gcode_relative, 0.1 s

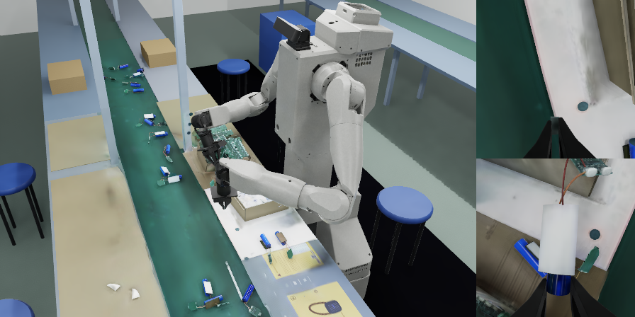R 400 -141 117, -22 43 -88, 90 43 -1, 20. L 461 153 108, -4 -12 -99, -98 19 2, 6. Camera 895 1496 1310, -28 -77 -56, -94 34 0

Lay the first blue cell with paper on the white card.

T1 G91 G1 X-7.9 Y1.6 Z1.4 A0.2 B-0.4 C4.1 S8.5
T2 G91 G1 X-15.2 Y-5.3 Z0.2 A-0.3 B0.8 C-2.8 S0.0
